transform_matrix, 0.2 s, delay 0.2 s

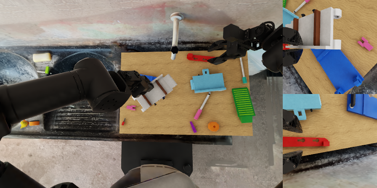R 559 -253 85, 4 50 -86, 99 -11 -1, 43. L 412 23 172, 19 -33 -93, 80 60 -5, 6. Camera 281 -5 890, 12 9 -99, 1 -100 -9
right matrix: 0.099 0.994 0.042 0.559 0.857 -0.107 0.503 -0.253 0.505 -0.014 -0.863 0.085; gripper: 0.043
left matrix: -0.570 0.799 0.189 0.412 0.731 0.599 -0.327 0.023 -0.375 -0.048 -0.926 0.172; gripper: 0.006

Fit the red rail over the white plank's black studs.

right matrix: 0.105 0.994 0.039 0.559 0.856 -0.110 0.505 -0.250 0.506 -0.020 -0.862 0.081; gripper: 0.044
left matrix: -0.569 0.800 0.189 0.412 0.731 0.598 -0.328 0.023 -0.375 -0.048 -0.926 0.172; gripper: 0.000
